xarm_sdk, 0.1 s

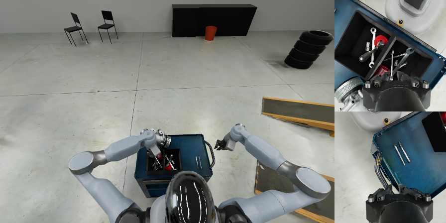R 452 -328 165, 15 19 -97, 46 85 24, 17. L 412 140 146, 5 -9 -99, -54 83 -10, 19. Camera -44 59 1158, 68 -1 -74, -2 -100 -1
right.set_servo_cartesian([451.9, -327.7, 165.5, 166.0, 2.0, 151.0])
right.set_gripper_position(138)
left.set_servo_cartesian([412.2, 140.5, 145.7, -174.2, -0.1, -147.0])
left.set_gripper_position(160)

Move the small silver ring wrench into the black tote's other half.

right.set_servo_cartesian([452.0, -327.7, 165.5, 166.0, 2.0, 151.0])
right.set_gripper_position(148)
left.set_servo_cartesian([414.1, 138.9, 144.9, -174.4, -0.1, -147.3])
left.set_gripper_position(149)
